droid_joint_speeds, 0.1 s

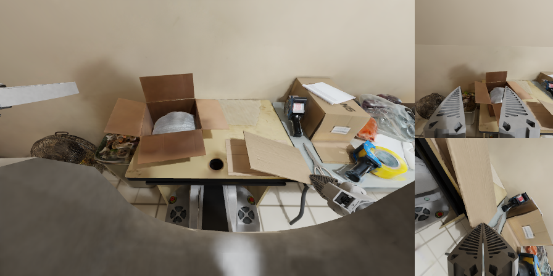R joints -163 -34 28 -136 -17 -9 3, 72 -391 13, 83 2 -56, 49 -50 72, 0. L joints 139 8 -139 -167 -141 65 3, 15 338 416, 94 1 -35, 2 -100 2, 119. Base. Head 0 45. Camera -240 24 550, 70 1 -71, 1 -100 0

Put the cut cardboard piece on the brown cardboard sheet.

[-0.05, 0.05, 0.08, -0.14, 0.00, 0.00, 0.05, 1.00, 0.00, 0.00, 0.00, 0.00, 0.00, 0.00, 0.00, 0.01, 0.000, 0.000, 0.00, 0.00, 0.00]
